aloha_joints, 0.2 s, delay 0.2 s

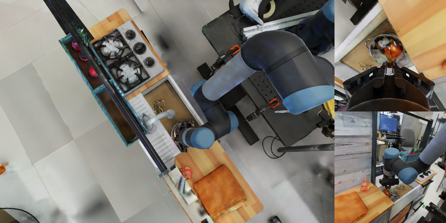R joints -183 -32 99 -168 -101 208, 657 54 112, 17 -21 -96, 54 84 -8, 14. Camera 750 94 1411, -8 -13 -99, -85 52 0
[-3.189, -0.556, 1.733, -2.937, -1.767, 3.634, 0.17]

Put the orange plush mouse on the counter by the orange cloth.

[-3.185, -0.662, 1.787, -2.885, -1.767, 3.638, 0.00]
